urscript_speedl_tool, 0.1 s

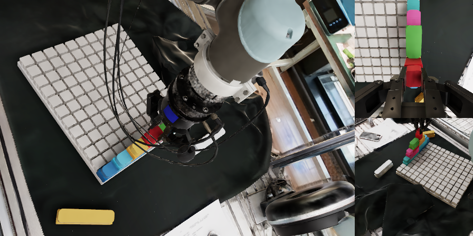R 209 573 245, 0 100 0, 65 0 -76, 25. Camera 768, 37 83 42, 91 -41 0

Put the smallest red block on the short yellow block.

speedl(in_tool([0.000, 0.000, 0.024, 0.00, 0.00, 0.00]), a=5)
rq_move(255)
